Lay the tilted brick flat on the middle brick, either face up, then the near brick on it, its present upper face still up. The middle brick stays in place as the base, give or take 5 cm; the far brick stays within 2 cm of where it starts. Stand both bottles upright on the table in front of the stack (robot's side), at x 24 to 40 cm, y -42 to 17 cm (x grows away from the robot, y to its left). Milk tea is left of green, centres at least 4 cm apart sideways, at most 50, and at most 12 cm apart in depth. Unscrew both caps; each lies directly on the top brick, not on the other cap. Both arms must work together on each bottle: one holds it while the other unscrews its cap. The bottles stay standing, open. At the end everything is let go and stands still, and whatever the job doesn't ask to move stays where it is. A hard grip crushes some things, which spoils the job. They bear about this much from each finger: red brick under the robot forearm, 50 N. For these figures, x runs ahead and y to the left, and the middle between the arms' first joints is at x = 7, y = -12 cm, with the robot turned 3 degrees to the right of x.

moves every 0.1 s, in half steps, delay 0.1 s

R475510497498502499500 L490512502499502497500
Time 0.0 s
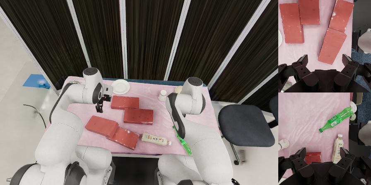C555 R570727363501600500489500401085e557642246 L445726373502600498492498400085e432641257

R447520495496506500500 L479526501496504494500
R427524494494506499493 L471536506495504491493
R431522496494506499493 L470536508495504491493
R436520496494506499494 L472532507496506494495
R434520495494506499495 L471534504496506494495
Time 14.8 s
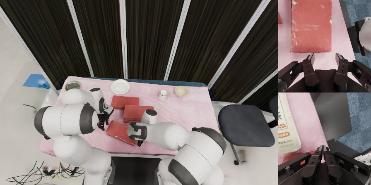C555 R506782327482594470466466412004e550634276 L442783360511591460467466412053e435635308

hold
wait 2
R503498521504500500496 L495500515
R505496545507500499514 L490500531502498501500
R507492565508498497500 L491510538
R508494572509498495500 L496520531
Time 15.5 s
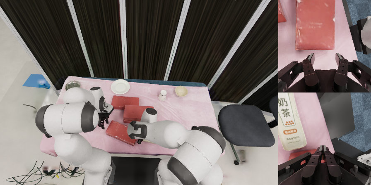C555 R507781333482595474466470411007e550634278 L441783364510592461468466411053e436635310

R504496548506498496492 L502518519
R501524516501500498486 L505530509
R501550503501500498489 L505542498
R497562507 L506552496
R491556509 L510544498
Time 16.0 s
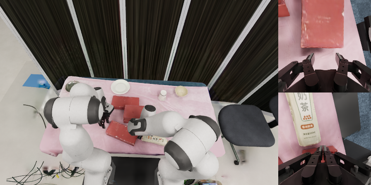C555 R507787341484596478466474410004e549635290 L441791367510591461468466412053e438638320

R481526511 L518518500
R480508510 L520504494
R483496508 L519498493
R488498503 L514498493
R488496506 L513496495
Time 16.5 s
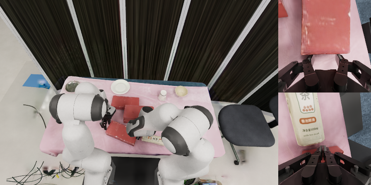C555 R504792343485596478466474410004e548637301 L444795366510592461467466412053e440640324

R488494506 L513496495
R481478507 L507478494
R476460509501498503496 L498460495496498500500
R470434517501490503514 L488434488496490498500
R469420523502486501500 L485424480499484497500
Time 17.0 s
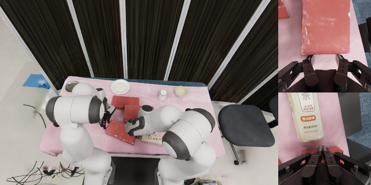C555 R503787343485596478468474409003e548636296 L442790366510592461469466411053e438638318

R486414529502482501500 L498420472501480498500
R502416532502480501492 L515420467500478500500
R525428532500482504486 L542426478499482502500
R536438532499484506489 L555432486501484503500
R545454532501488507500 L567448499499488502500
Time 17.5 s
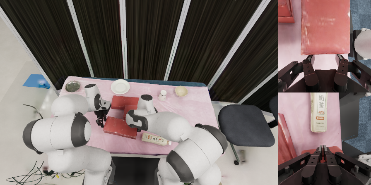C555 R506768350488597477484475404005e550634279 L443770362516592465485467407053e431633294

R545462532500490504500 L569460508499490502500
R527476522500494504500 L553476510497492501500
R528480529 L554480517
R534482536500496504496 L561482525498494499500
R531484532498496504514 L557486525
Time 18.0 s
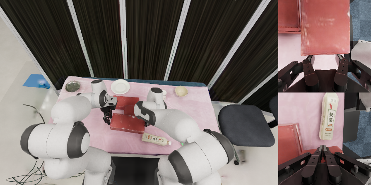C555 R519761358487596477491476403004e553634276 L455761365516593466492467406053e432633289

R528490535 L553490532
R526494543 L552494540
R523494540501498503492 L551494537
R523498544499498502486 L550502539
R519502549500500500489 L547504546500496496500
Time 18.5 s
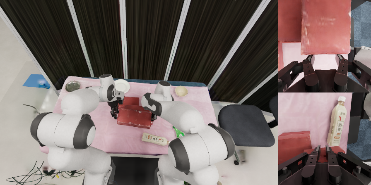C555 R530759368487596476493475403010e554634284 L465759374515593466492467406053e436633298

R515500547 L542504547
R514506551498500499500 L539512547
R507508550 L533516547500498496500
R506508552499498497500 L532516549501498494500
R501512540 L528518535499496493500
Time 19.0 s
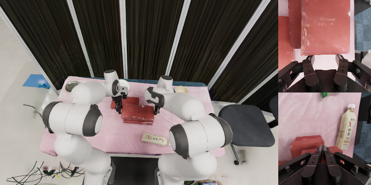C555 R536761381489597476493476403004e556634295 L472762386517593467493467406053e440635310

R495510529499496497496 L520516523498496495500
R492512525496498498514 L517516519498496495500
R492512523 L518514518
R491508518498498499500 L517510515
R489508508500498500492 L516508508
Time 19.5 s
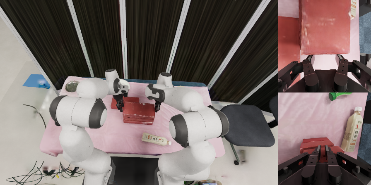C555 R538764388491596475494474404015e558637305 L473767392520592466494466406053e443638318

R489510504500500500486 L514512502499498497500
R488516503499500502489 L515514501
R489516504 L514514502
R489512504 L514510502499498497500
R490504502 L514504502
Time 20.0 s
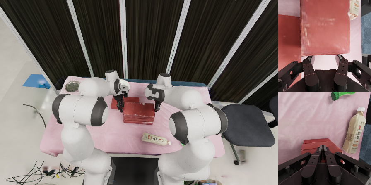C555 R538767389492596475495474404004e558637307 L473770393520592466494466406053e444639321

R488502501 L515502501
R488502501 L515502501
R488502501 L515502501
R488502501 L515502501
R488502501 L515502501
R488502501 L515502501
R488502501 L515502501
R511494501 L495496502
R531488499 L476488504
R538470500501510498514 L463468498504498500500
R531458504504520495507 L461452493508498502500
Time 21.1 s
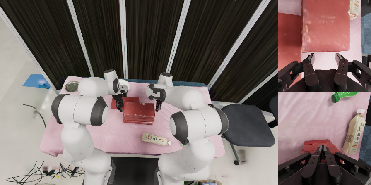C555 R541765389491596475493474404005e559637306 L471769393522592466495466406053e443638319

R506450516508528493515 L492444470514498507500
R495448524508534493506 L512448452517498510500
R492456525505530494519 L533464445517498510509
R492462523504526495510 L539478445514500509509
R492466521505524494509 L539488450512500508506
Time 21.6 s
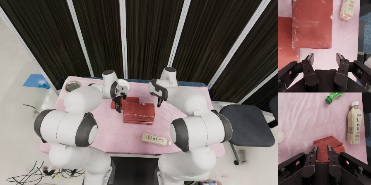C555 R542753395491598484466482408027e558635299 L472756384516596479499479402059e437634298

R493466519505524494511 L545492451511502510505
R495464520505524494511 L546494449511502510505
R498464519503522493511 L549498452511502510505
R501478512502512496505 L528500473506502505500
R499478511502514496507 L528504473506502505500
